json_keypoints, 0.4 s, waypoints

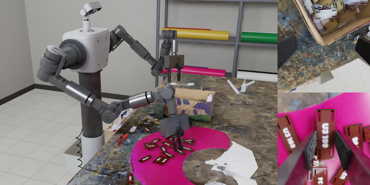R 647 -255 27, 22 -15 -96, -55 -84 1, 27. L 469 356 205, 6 -16 -98, -45 -89 12, 94. Camera 938 -1680 868, -32 88 -34, 94 34 0
{"right": {"points": [620.5, -236.5, 143.0, 659.6, -235.0, 27.1, 633.7, -274.4, 27.5]}, "left": {"points": [461.2, 375.3, 323.4, 443.0, 305.3, 212.0, 494.3, 406.2, 198.5]}}

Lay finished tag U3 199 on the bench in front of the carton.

{"right": {"points": [567.9, -196.0, 191.0, 604.0, -187.0, 75.6, 595.5, -221.7, 75.7]}, "left": {"points": [456.1, 346.7, 324.7, 420.8, 274.3, 219.0, 503.9, 350.2, 200.8]}}
